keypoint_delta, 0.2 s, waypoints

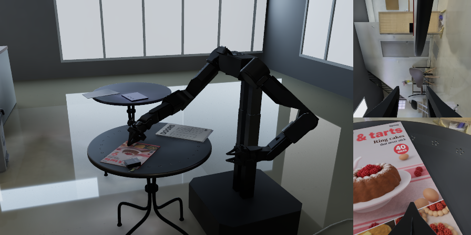R -267 774 1683, -54 59 -60, -75 -1 66, 0. L 269 786 1546, -97 0 -24, 0 100 0, 34. Camera 791, 0 34 94, 100 0 0

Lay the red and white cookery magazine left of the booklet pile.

R533504499509505499508506497 L500500500500505500500496500
